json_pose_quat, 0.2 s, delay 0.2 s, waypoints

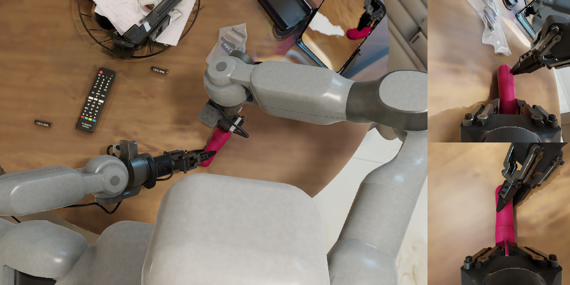R 383 -2 40, -6 -1 -100, 42 90 -3, 8. L 324 28 27, 44 -73 -52, -20 -65 73, 29. Camera 24 -21 1345, 24 3 -97, 12 -99 0
{"right": {"position": [0.383, -0.002, 0.040], "rotation": [0.030, -0.218, -0.975, 0.010], "gripper": 0.008}, "left": {"position": [0.324, 0.028, 0.027], "rotation": [0.418, 0.873, 0.004, 0.251], "gripper": 0.029}}

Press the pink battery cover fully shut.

{"right": {"position": [0.388, -0.003, 0.051], "rotation": [0.031, -0.220, -0.975, 0.009], "gripper": 0.007}, "left": {"position": [0.324, 0.028, 0.028], "rotation": [0.417, 0.874, 0.008, 0.249], "gripper": 0.000}}
